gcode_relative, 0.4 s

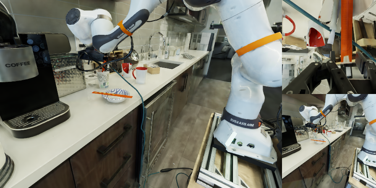R 762 21 207, 36 -75 -56, 91 41 4, 40. Camera 86 637 351, 48 -77 -41, -84 -55 5

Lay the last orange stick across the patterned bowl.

G91 G1 X0.2 Y0.7 Z-0.3 A0.0 B0.0 C0.0 S40.0
